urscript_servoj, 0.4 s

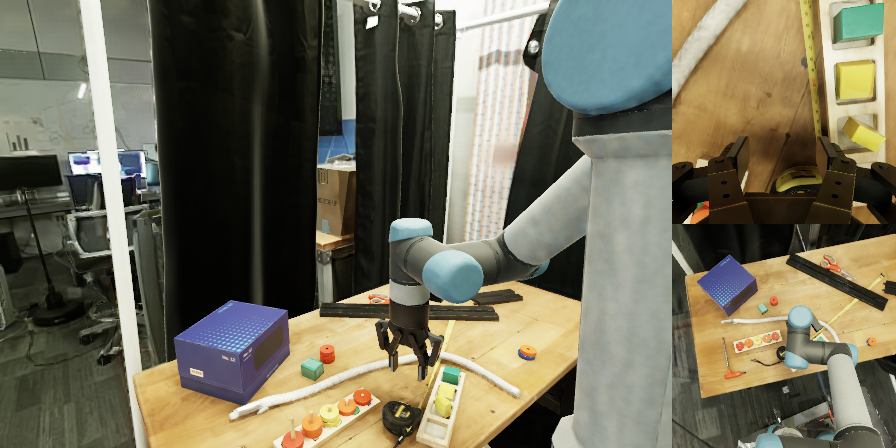R joints -206 -86 132 -136 -90 52, 419 -54 75, 0 0 -100, -98 -21 0, 49. Camera 53 473 536, 71 -66 -25, -69 -73 -3
servoj([-3.5933, -1.5038, 2.3091, -2.3778, -1.5704, 0.9118])
rq_move(108)

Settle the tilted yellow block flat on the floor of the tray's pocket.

servoj([-3.7857, -1.5820, 2.3995, -2.3894, -1.5703, 0.6020])
